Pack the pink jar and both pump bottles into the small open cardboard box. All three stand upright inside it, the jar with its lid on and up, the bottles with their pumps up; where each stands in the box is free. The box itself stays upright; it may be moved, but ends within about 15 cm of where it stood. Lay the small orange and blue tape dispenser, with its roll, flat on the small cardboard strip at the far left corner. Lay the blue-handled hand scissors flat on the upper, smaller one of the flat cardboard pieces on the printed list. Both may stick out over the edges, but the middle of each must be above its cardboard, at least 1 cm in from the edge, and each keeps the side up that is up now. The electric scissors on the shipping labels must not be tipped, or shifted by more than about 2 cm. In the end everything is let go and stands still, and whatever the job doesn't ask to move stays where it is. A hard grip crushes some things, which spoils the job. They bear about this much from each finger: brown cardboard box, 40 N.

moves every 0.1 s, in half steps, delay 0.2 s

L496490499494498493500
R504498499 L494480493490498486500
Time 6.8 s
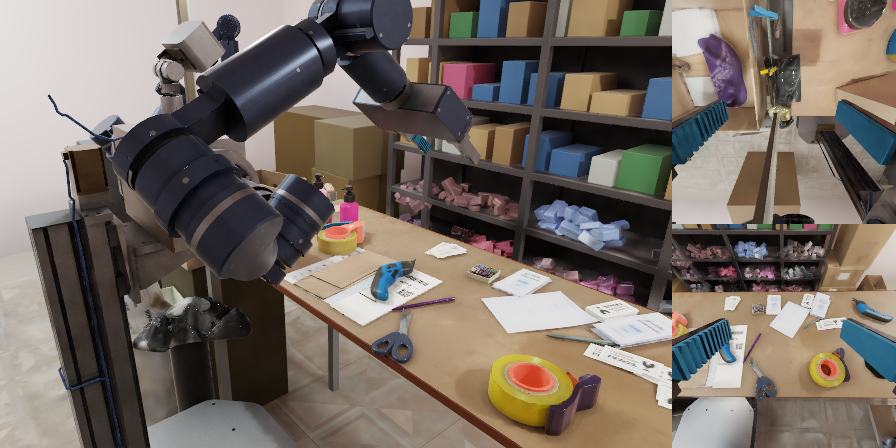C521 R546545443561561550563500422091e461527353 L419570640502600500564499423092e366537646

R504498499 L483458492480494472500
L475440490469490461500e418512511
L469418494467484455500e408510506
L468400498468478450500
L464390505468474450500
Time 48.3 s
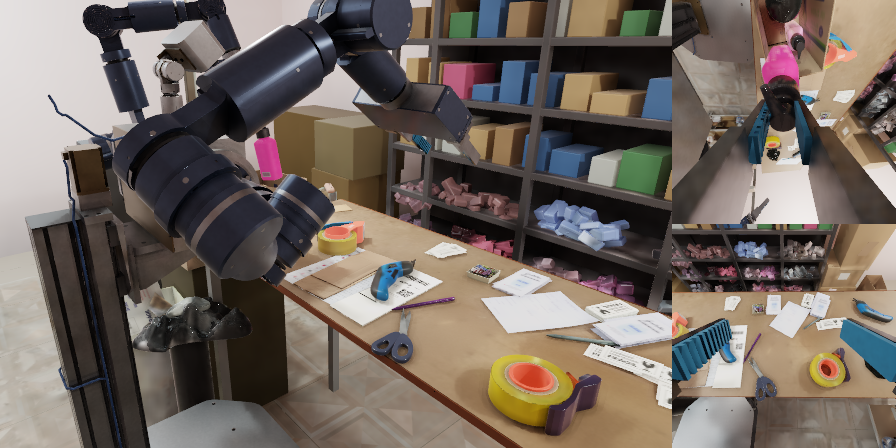C521 R546545443561561550563500422091e461528353 L451552560536591480569489572020e355490573

L525582493501500520490
L514594496499500511490
L502602499
L499592502497498497490
L499584502
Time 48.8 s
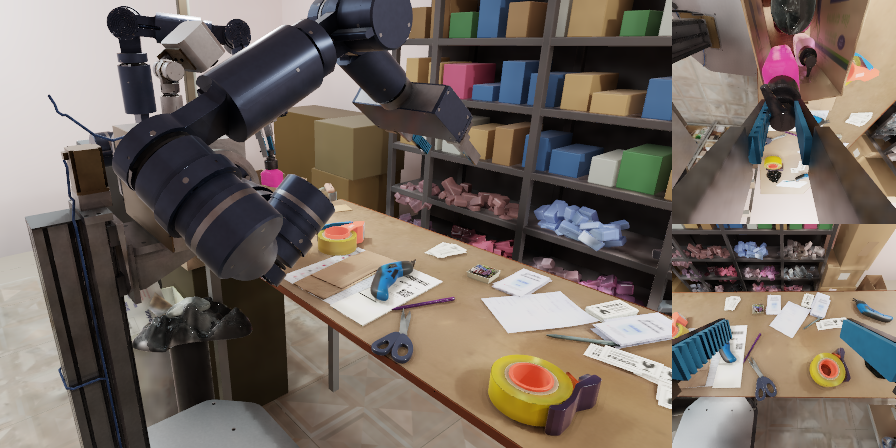C521 R546545443561561550563500422091e461528353 L456574559524595480569498573020e369492572

L500572500
L500562500
L503560497501500502490
L507560494503500505490
L507554494505500505490
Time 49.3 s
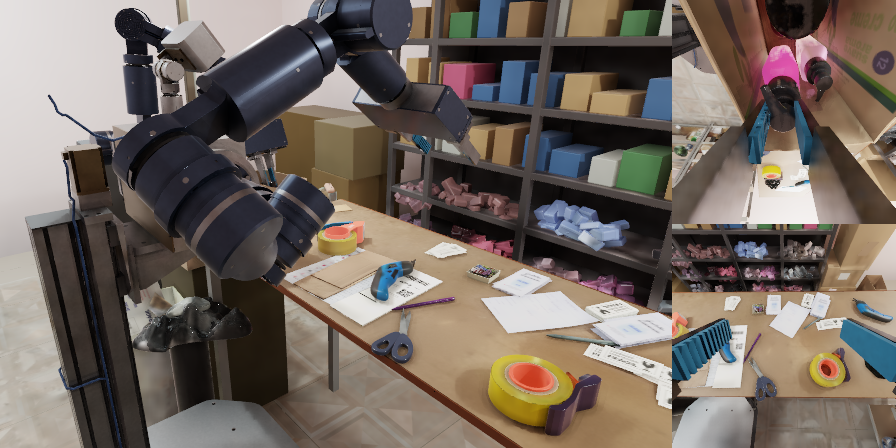C521 R546545443561561550563500422091e461528353 L456595559526594479568497573020e373492575

L507546494503500505490
L505534497503500505490
L501526498
L502512499501500502514
L502504499501500502512
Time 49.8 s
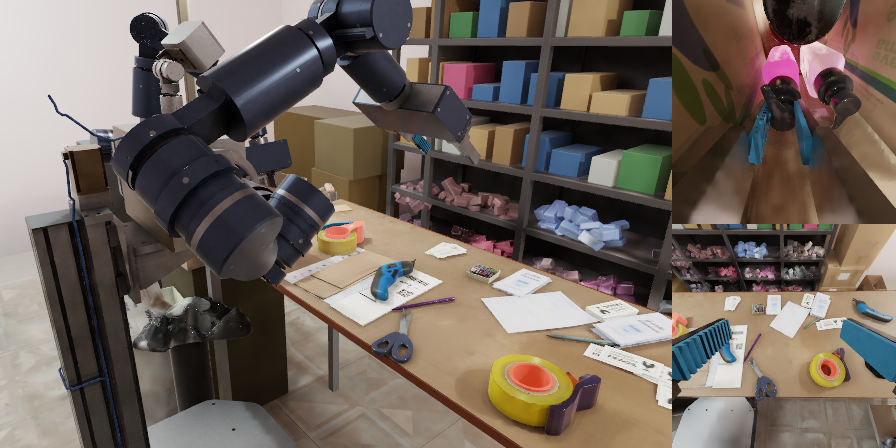C521 R546545443561561550563500422091e461528353 L457607558521596483569498573020e382495573

L500500500500500500505
hold
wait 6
L500490500
L500478500
L500452506
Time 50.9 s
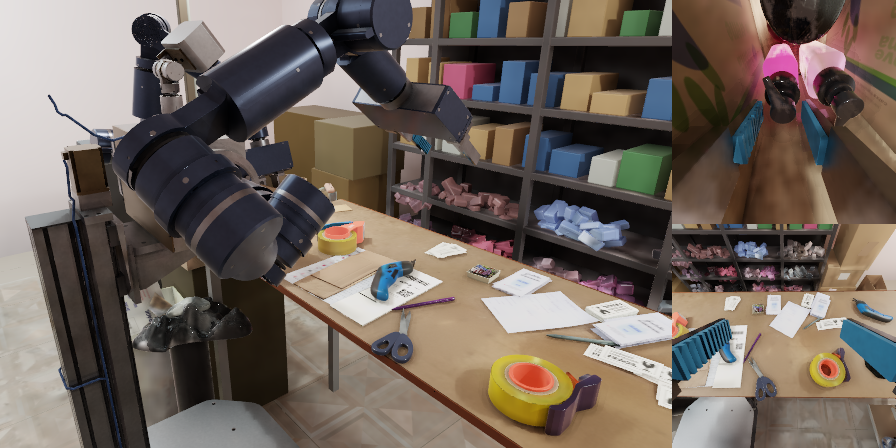C521 R546545443561561550563500422091e461528353 L458608558521596483569498573033e382495572

L499432511
L497422513
L498418515
L506438509500496500506
L515456502498490501506
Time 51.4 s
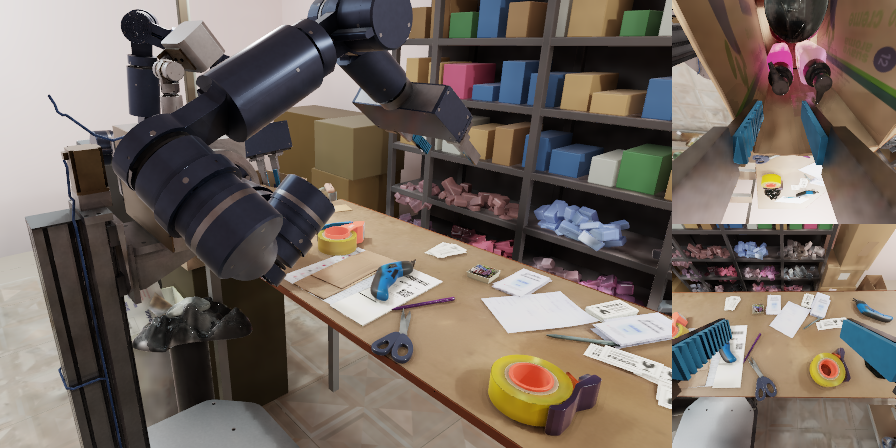C521 R546545443561561550563500422091e461528353 L457592560521596483569499573032e377494571

L544474493495478503510
L571488486493466504509
L594506479490458501508
L612516479487450499506
L613528483486448495500
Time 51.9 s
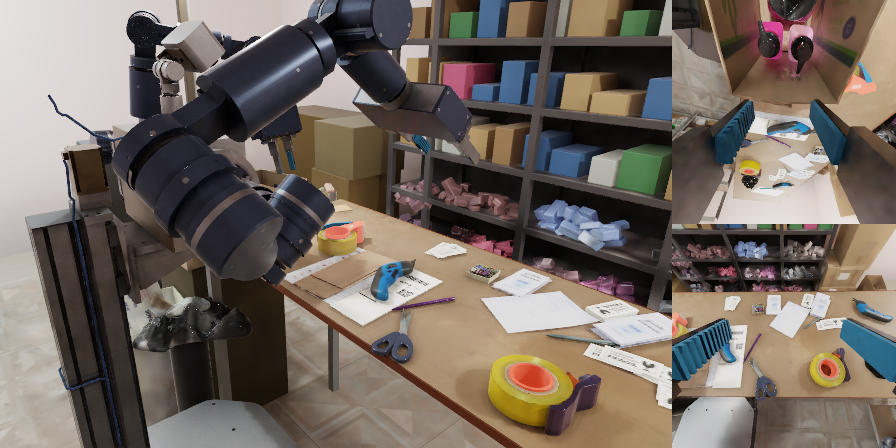C521 R546545443561561550563500422091e461528353 L470582559523596483551503586050e383496566

L609536484483448492500
L594532488485456490500
L574530491489464490500
L550520493492476494500e523516510
L530512496495486497500e514506523
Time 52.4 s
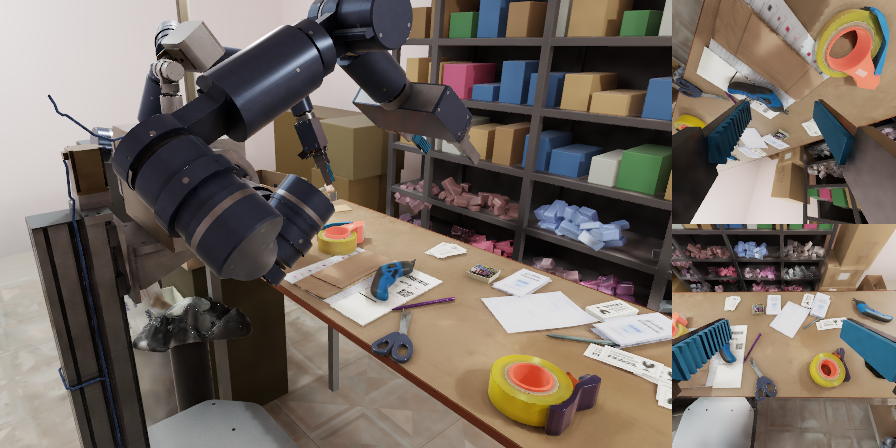C521 R546545443561561550563500422091e461528353 L498589554538591484507515599053e400507559

L515504500498494499500
hold
hold
hold
L498506501e501500502
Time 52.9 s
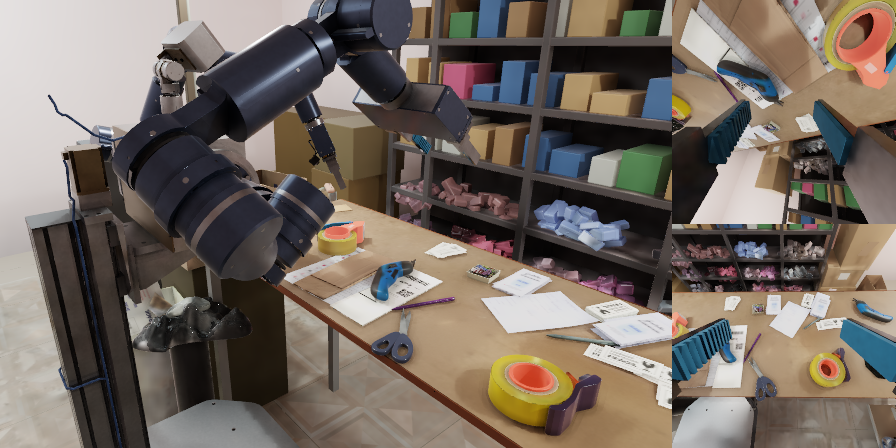C521 R546545443561561550563500422091e461528353 L504591554541590484498518598053e404509561

L494522500502498506500e509506510
L488538503502496514500e522516519
L487550507505494519500e532524527
L487560512508490521500e537530532
L487564520507488519500e538534535
L490562525507486519500e539538537
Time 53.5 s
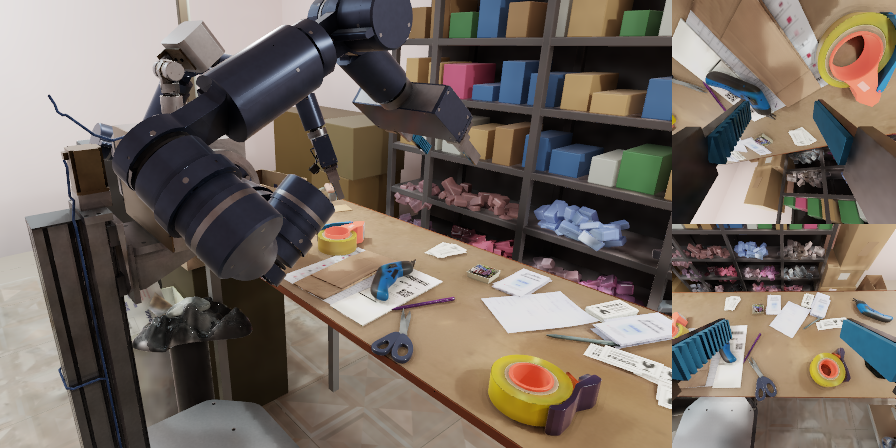C521 R546545443561561550563500422091e461528353 L502600555532594489491515599053e409513565

L494558531508484516500e540544535
L497554536511482511500e535544532
L503546536510482508500e530544529
L505538534508484506500e527540524
L505528526505486505500e521532517
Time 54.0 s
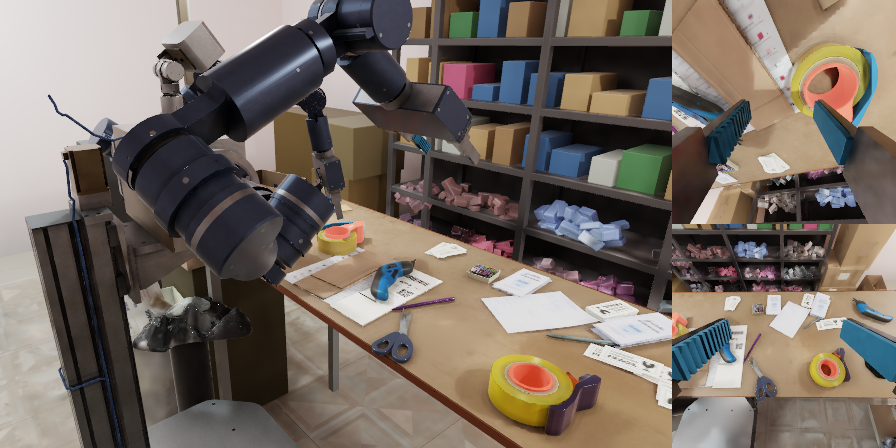C521 R546545443561561550563500422091e461528353 L501616564520598502473504596053e418523574

L502518516503492503500e513520509
L500508506e505508503
hold
hold
hold
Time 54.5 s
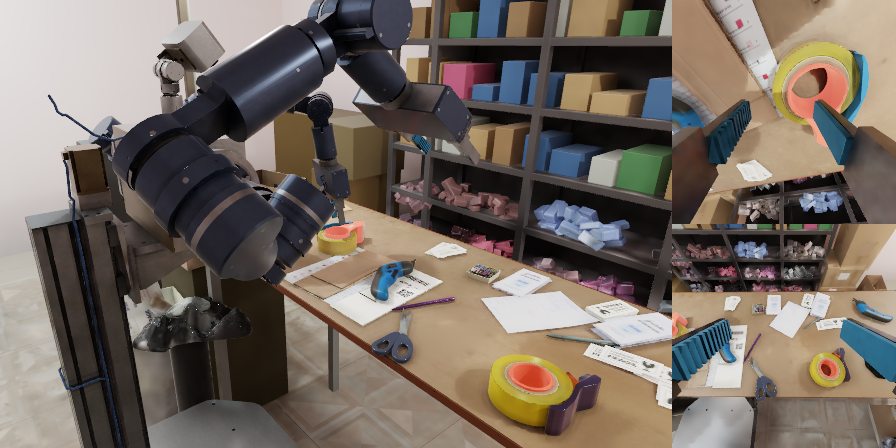C521 R546545443561561550563500422091e461528353 L501620568517598506465500594053e423530578

hold
L504512501
L509524502
L511548503
L516568504
L509570502
L502566499
L500548500
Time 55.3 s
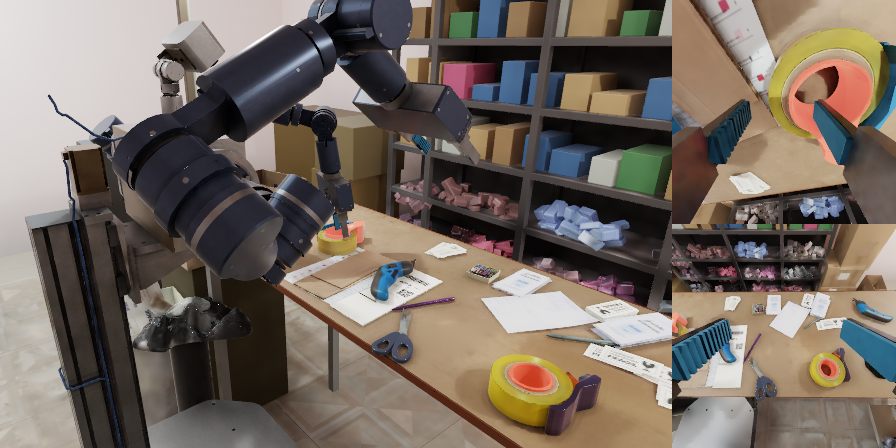C521 R546545443561561550563500422091e461528353 L504632569516598506465500594053e426536578

L500534500e506520515
L500518500500500500460e504512514
L498506499500500500460
L500500500500500500466
L500500500500502500475
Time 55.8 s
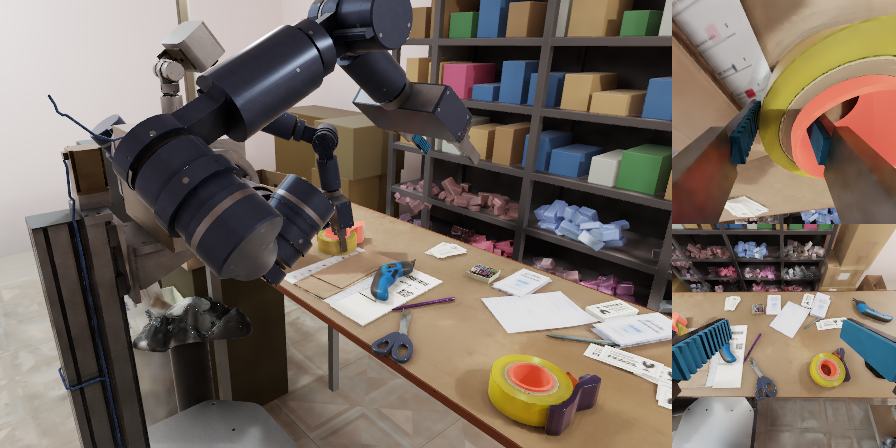C521 R546545443561561550563500422091e461528353 L504642569516599507465499594030e428542579

L499500498500500500475
L502498499500500500475
hold
hold
hold
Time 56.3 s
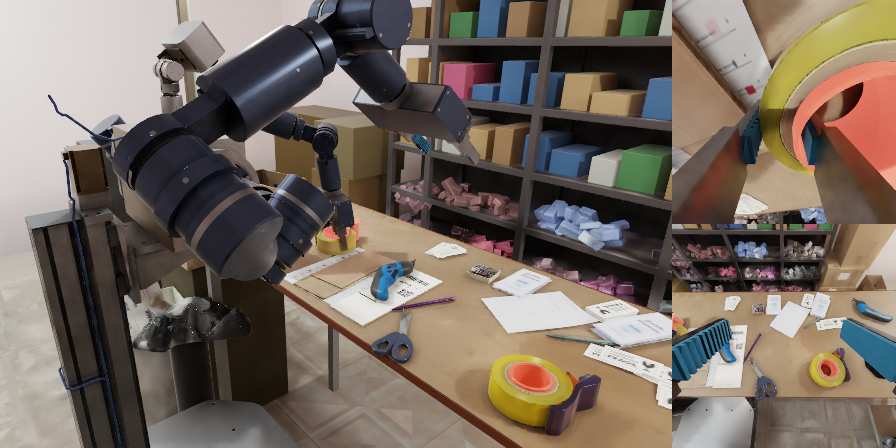C521 R546545443561561550563500422091e461528353 L504642569516598507465499594025e428541579

hold
L500490500
L500480500
L500458500
L500440500
L505422517504482499490
L508410531506466500490
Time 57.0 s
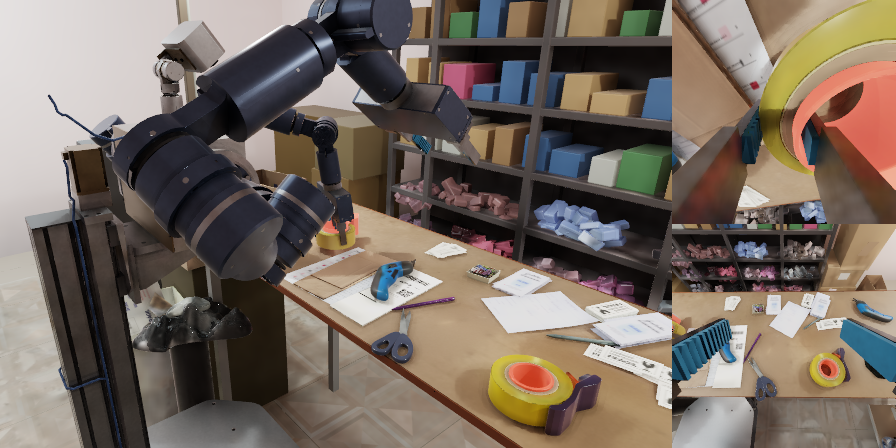C521 R546545443561561550563500422091e461528353 L504636569516598507465499594025e427539579

L511402534510484499490e497494490
L511400532514502498490e498496492
L510414522514512498490
L508430514514520496490
L504454507510516497490
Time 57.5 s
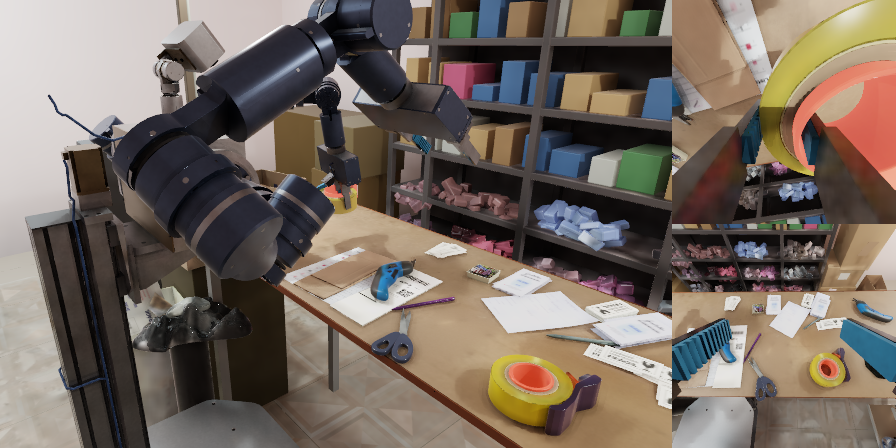C521 R546545443561561550563500422091e461528353 L507610577516597516455492589025e426536576

L503472503506510498490
L502488501502506499490
hold
hold
hold
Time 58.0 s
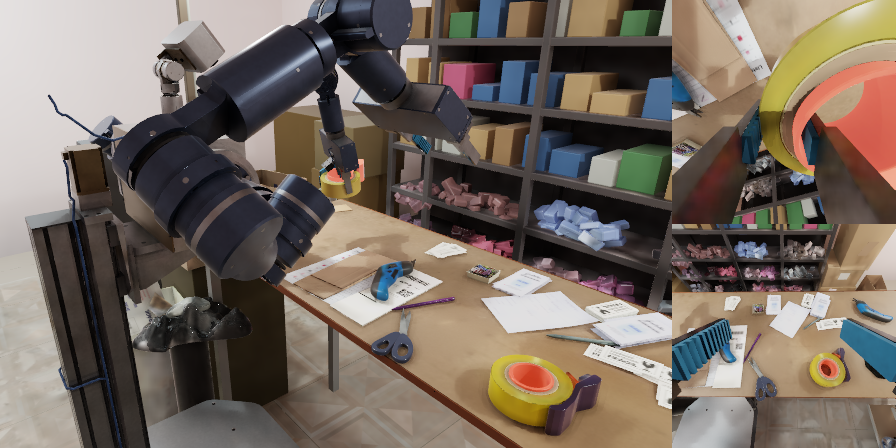C521 R546545443561561550563500422091e461528353 L508601578520596521465487593025e425534574

L499504504e502502499
L495516514499504504490e503504503
L491530527499506511490e505510505
L486542541497508513490e509512510
L481552555495510514490e505508519
L477558568491508515490e506508523
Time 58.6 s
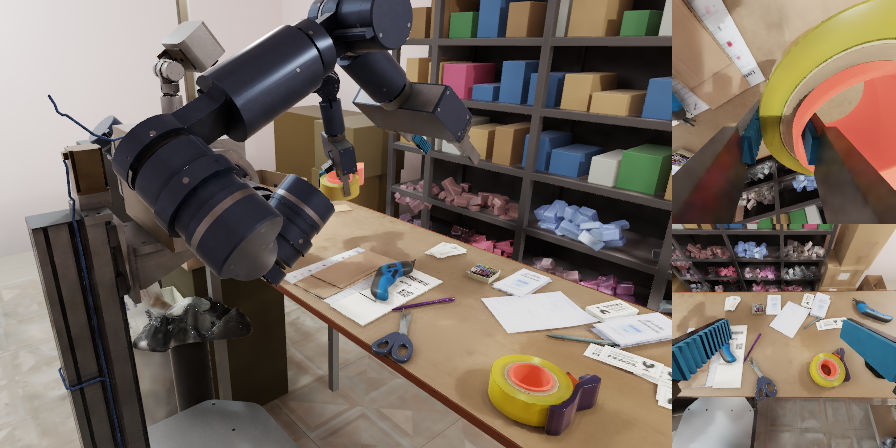C521 R546545443561561550563500422091e461528353 L506606583515597520470486594025e426535575

L473560577489506513490e507512525
L472558588488504509490e506510530
L472554598487502506490e506512531
L472548605488500501490e507516533
L471540611491498498490e505514534
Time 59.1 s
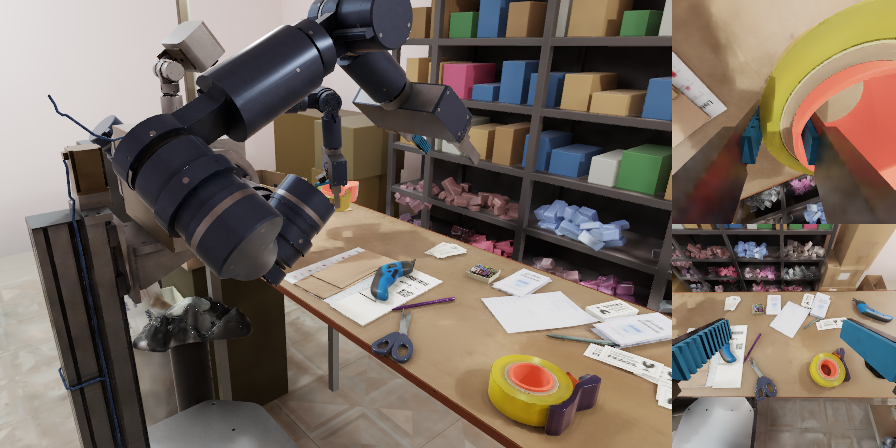C521 R546545443561561550563500422091e461528353 L499621604505599510479491597025e428538582

L470530615492496494490e505516534
L472520615496494491490e502514532
L474510612499492488490e502512531
L475506600501494487490e501510527
L477500585503494489490e500510523
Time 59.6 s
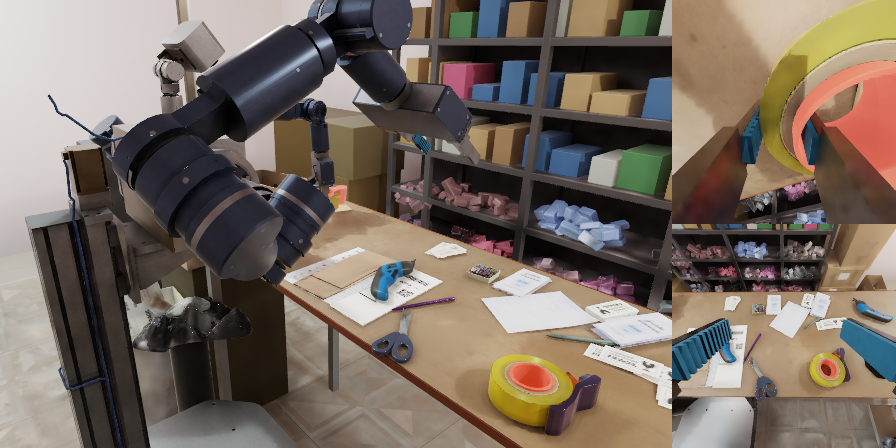C521 R546545443561561550563500422091e461528353 L491630634509600503478499597025e429542591

L482498565502494493490e501508518
L491496537501498496490e499506513
L497500513e501502504
hold
hold
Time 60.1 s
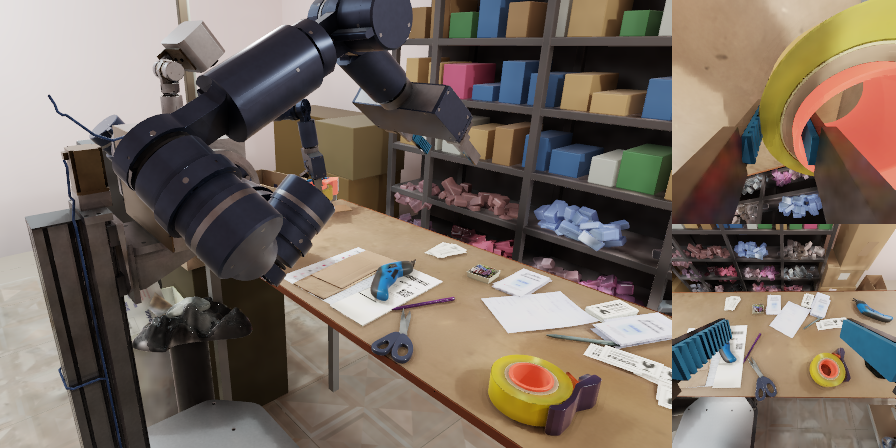C521 R546545443561561550563500422091e461528353 L486630652516599505474500597025e429544596

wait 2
L500510500
L500520500
L500534500
L500544500
L499536498
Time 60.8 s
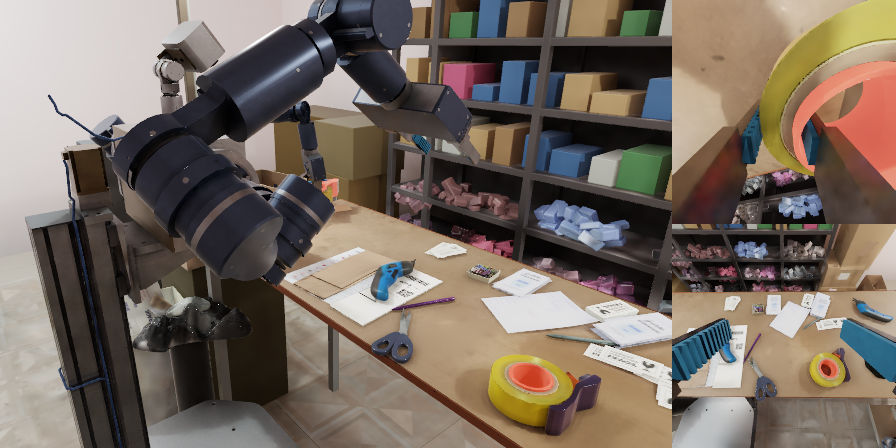C521 R546545443561561550563500422091e461528353 L486633652517598505474500597025e429545596

L499526498
L500512500
hold
hold
hold
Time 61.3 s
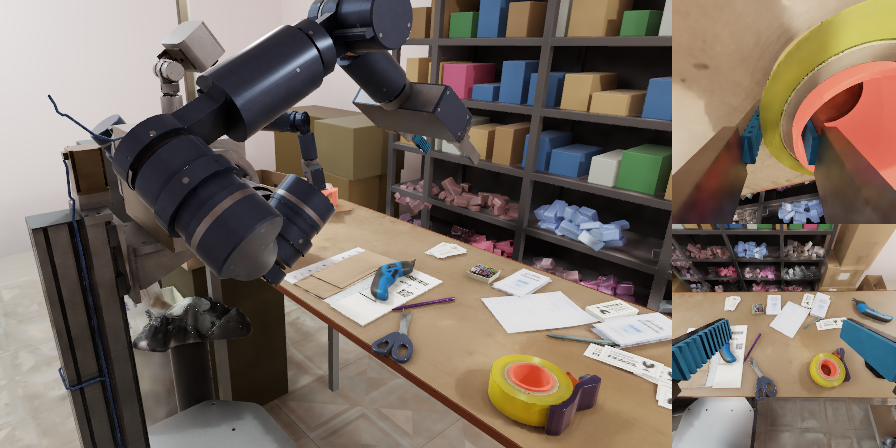C521 R546545443561561550563500422091e461527353 L486640651516599504474500597025e430549596

R498512501497498503500 L500500500500500500529
R495524503493496506500 L500500500500500500529
R486550510485490512500 L500500500500500500519
R478574512476486519500
R471600516467482525500 L500490500
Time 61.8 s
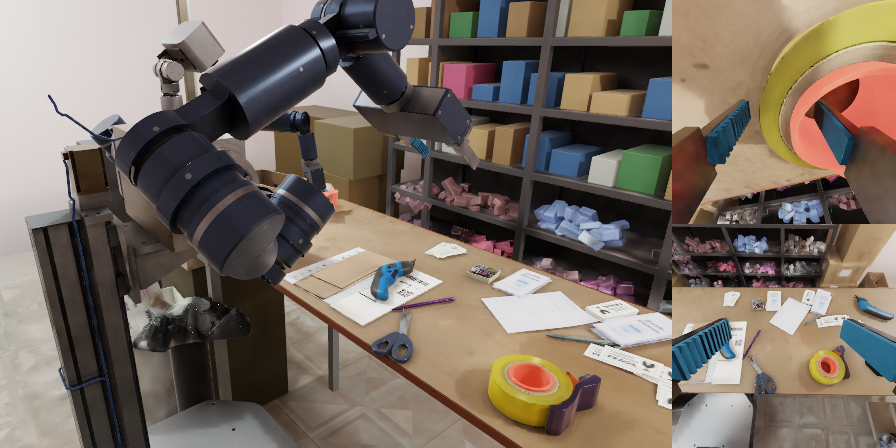C521 R545549443559565548565498424091e463525355 L486640651516599504474500597054e430548596

R466620519463478531500 L500480500
R464628520459478534500 L498460501
R464632520457476534500 L498442501
R462634520457476534500 L480432495
R461634518457478534500 L460430490
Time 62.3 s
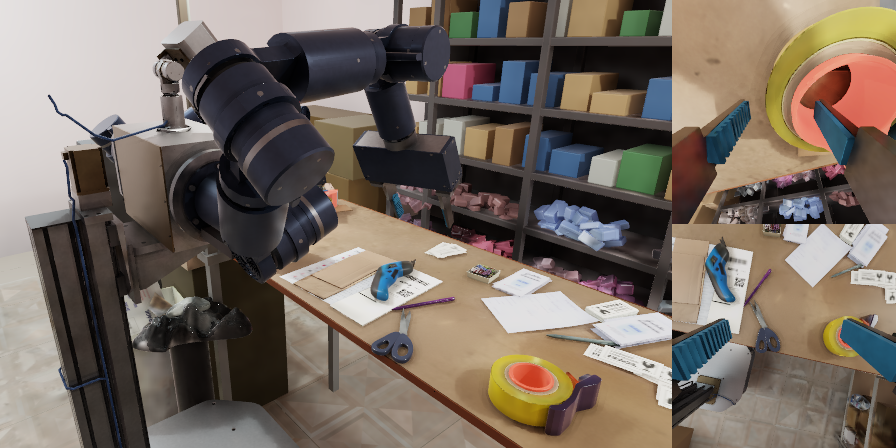C521 R537579448529591531580495440091e477511366 L486634651517598504474500597054e429545595

R469630514466482528500 L446424485
R476626510473484522500 L435420482
R485604506483490513500 L445432486e465428468
R490588501489496507500 L456444489e465438478
R496558499495498503500 L471464491
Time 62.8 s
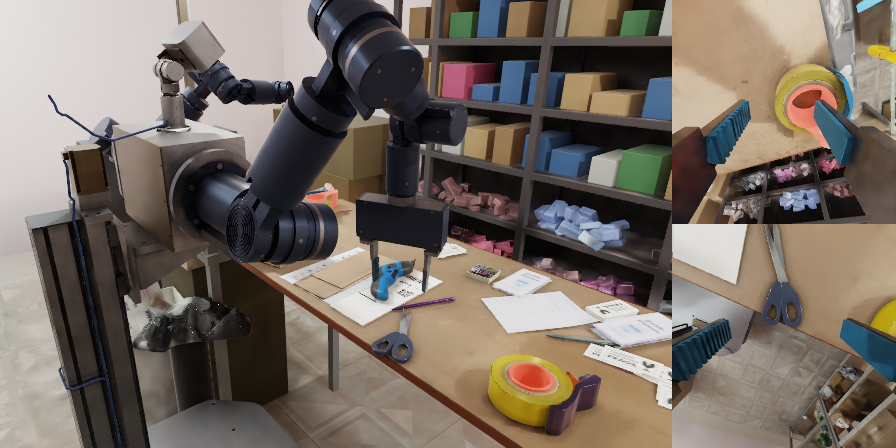C521 R529613453502600504590500456091e502497396 L473615648517599504474500597054e424530587

R498536499 L484478494
R498516501 L491490498
hold
hold
hold
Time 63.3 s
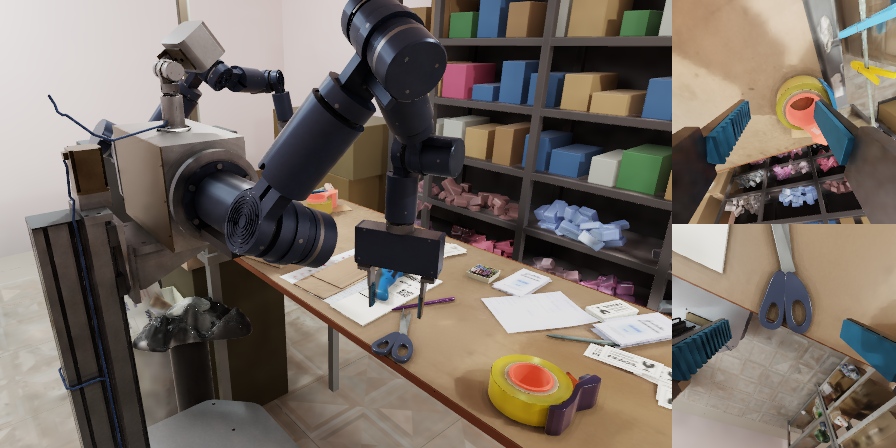C521 R528625453500600500590500457091e511498407 L467607646517598505474500597054e420522583

R499514498
R499528496
R496554491
R495578489
R496572493
R497560497
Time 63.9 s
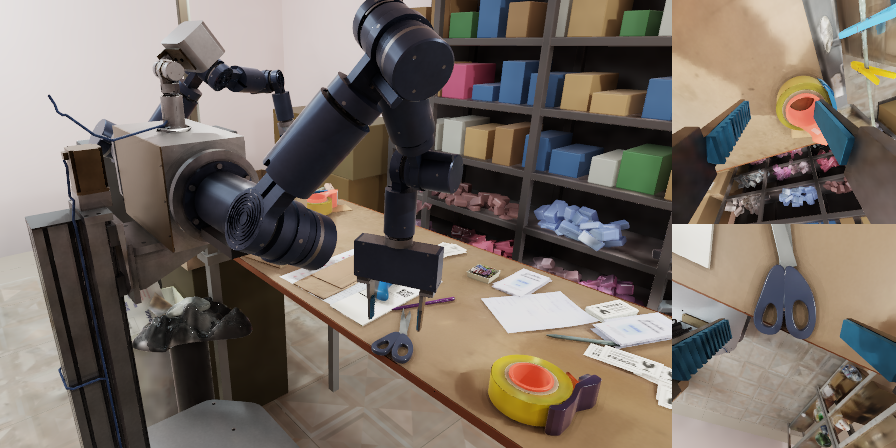C521 R528633452500600500590500457091e515499411 L467608646517598505474500597054e420522583

R499542498
R499528498
R498514501500500500460
R500502500500500500460
R500500500500500500460
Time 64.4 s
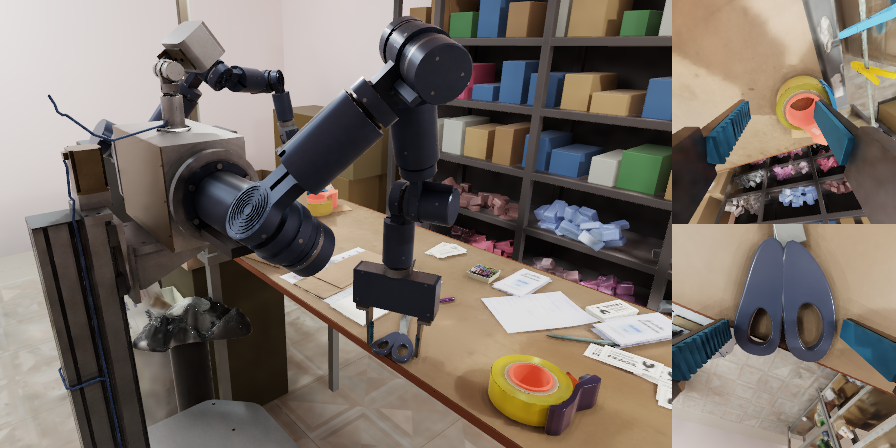C521 R527646451500600500590500457083e524504422 L467608646517598505474500597054e420522583

R500500500500500500460
R500500500500500500460
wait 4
R500488500
R500476500
R499452504
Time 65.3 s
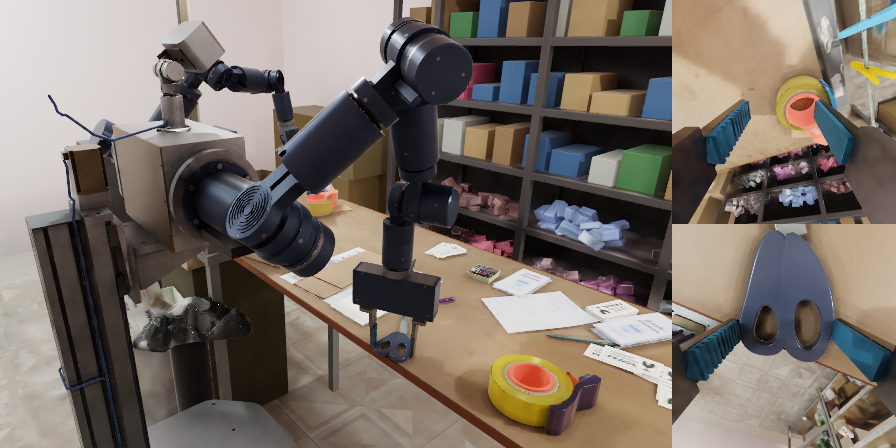C521 R527646451500600500590500457074e523504422 L467608646517598505474500597054e420522583

R498430509
R488432532500504500490
R477444556500508500490
R466470581500512500490
R457490602500516500490
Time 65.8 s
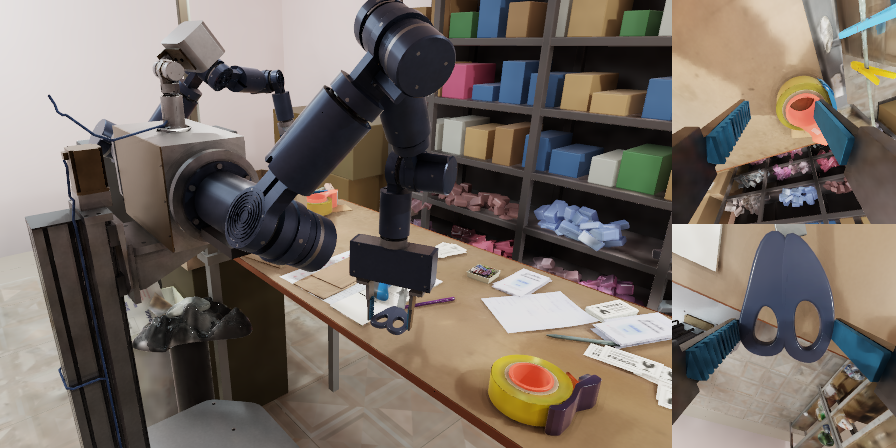C521 R525631456499600499589500455074e514499416 L467608646517598505474500597054e420522583

R450498608500516500490
R449500611500514500490
R450500615500514500490
R449500613498516501490
R449502613498516501490
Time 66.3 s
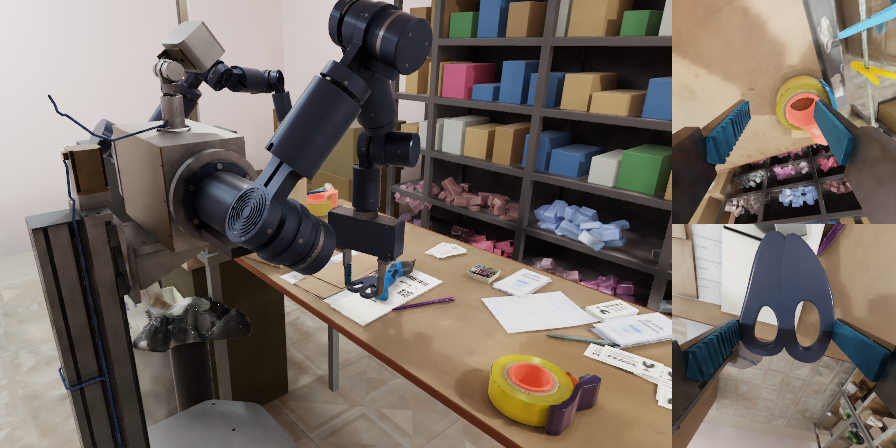C521 R513628485500600500581501442074e506497439 L467608646517598505474500597054e420522583

R449502613500516500490
R451504606500514500490
R454506601499514498490
R466528573498510501490
R475550548498506501490
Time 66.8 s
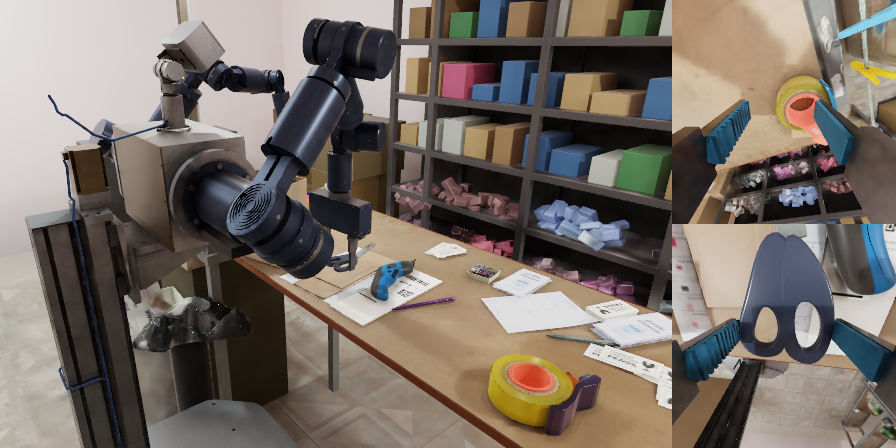C521 R500628515500600500571500429074e495504463 L467608646517598505474500597054e420522583

R487558520
R495558505
R498542501
R498526501
R500512500
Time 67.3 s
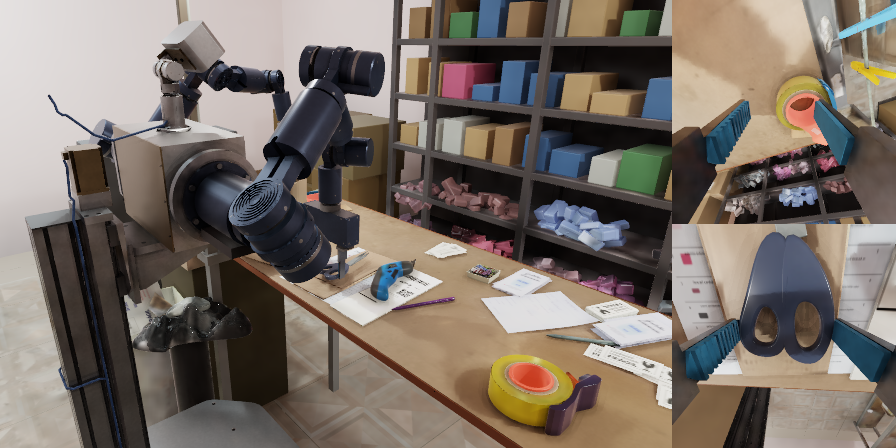C521 R495640525500600500567500426074e492513475 L467608646517598505474500597054e420522583

hold
hold
hold
R500500500500500500514
R500500500500500500514
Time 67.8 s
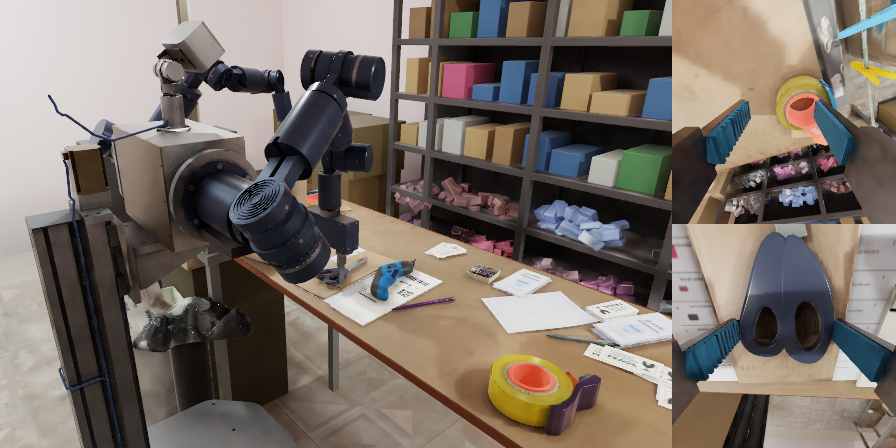C521 R495643525500600499567500426074e493515477 L467608646517598505474500597054e420522583

R500500500500500500508
hold
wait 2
R500488500
R500474500
R503448503
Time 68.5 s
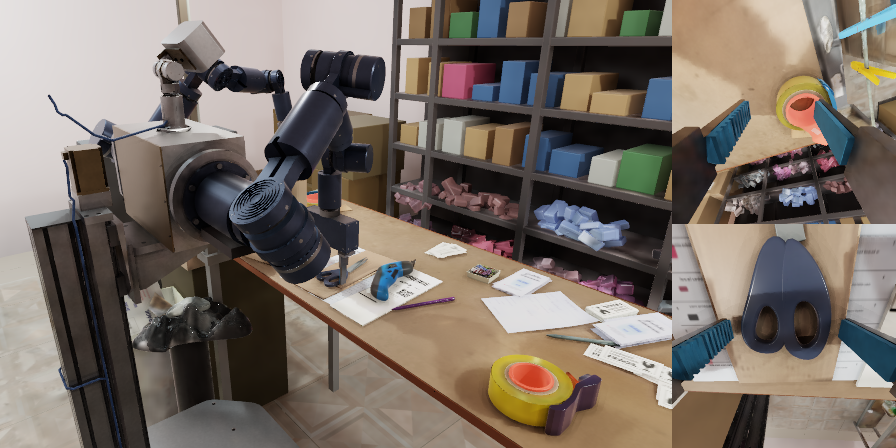C521 R495643524500600499567500426088e493514476 L467608646517598505474500597054e420522583

R506424507
R514402515
R522384519
R521396517
R516412514
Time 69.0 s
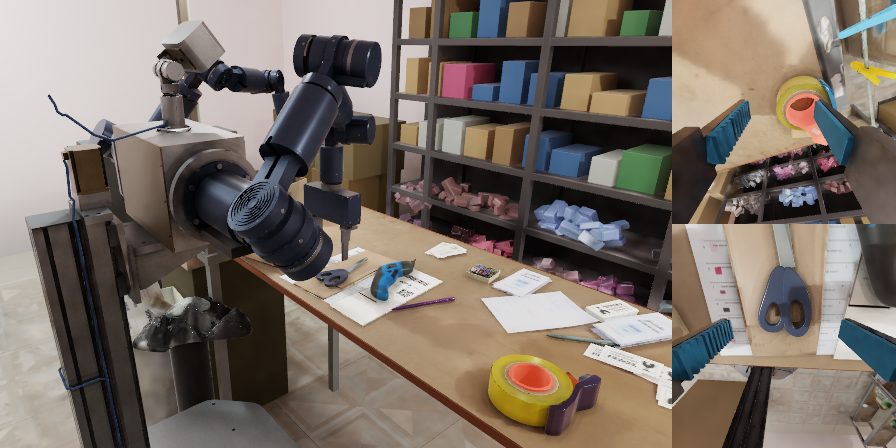C521 R497624526500600498568499426088e490508470 L467608646517598505474500597054e420522583

R511440510
R506466507
R503484503
hold
hold
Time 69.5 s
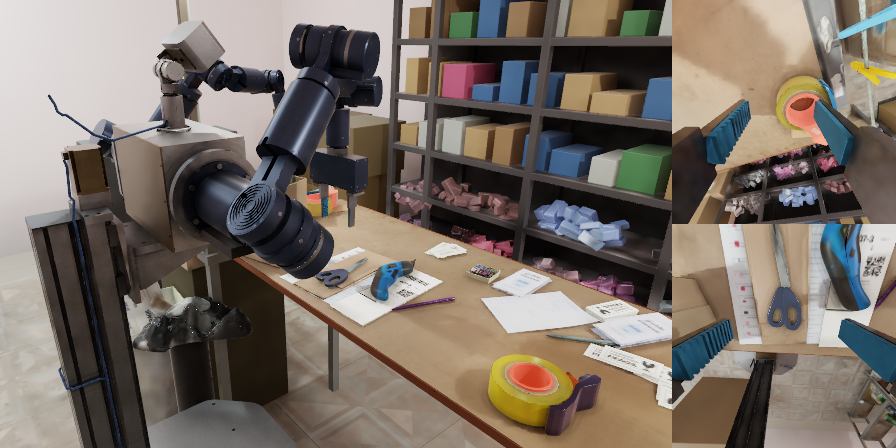C521 R500606529500600499568499426088e489504466 L467608646517598505474500597054e420522583

hold
hold
hold
hold
hold
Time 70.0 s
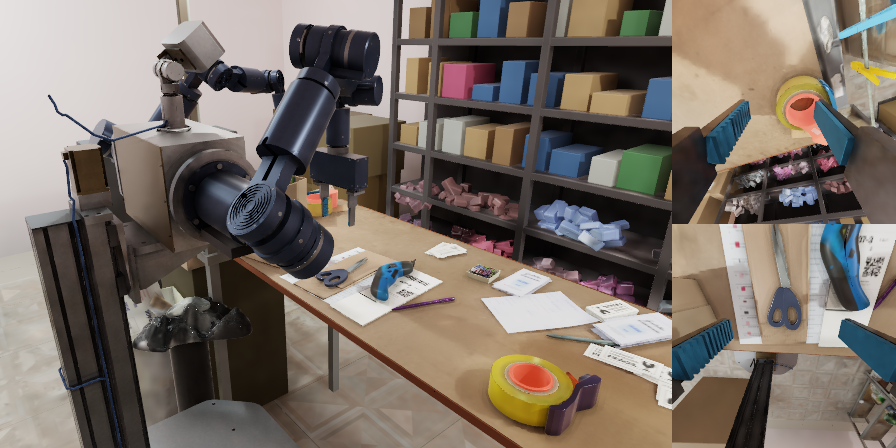C521 R500606529500600499568499426088e489504466 L467608646517598505474500597054e420522583

hold
hold
hold
hold
hold
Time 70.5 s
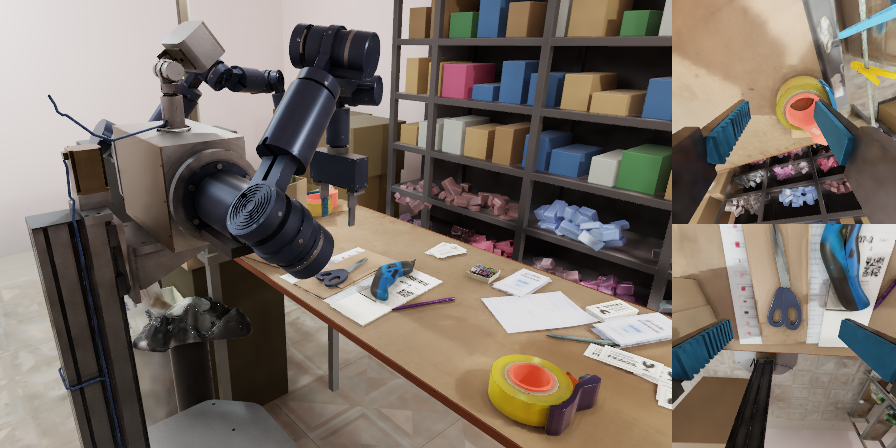C521 R500606529500600499568499426088e489504466 L467608646517598505474500597054e420522583

hold
hold
hold
hold
hold
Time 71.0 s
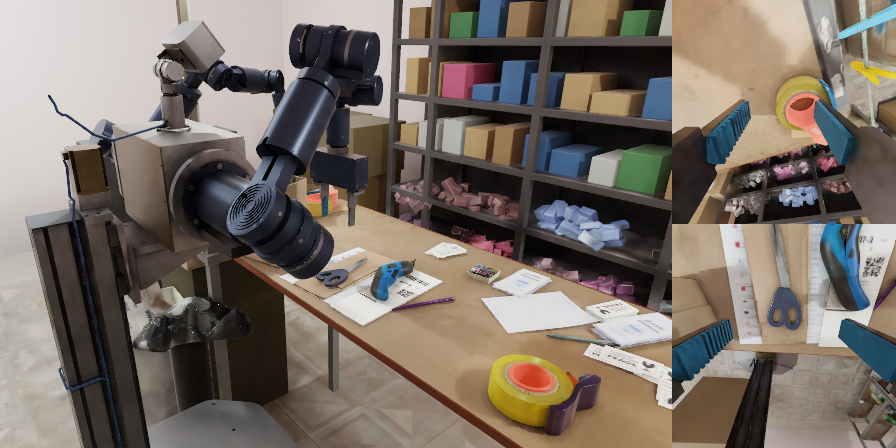C521 R500606529500600499568499426088e489504466 L467608646517598505474500597054e420522583

done
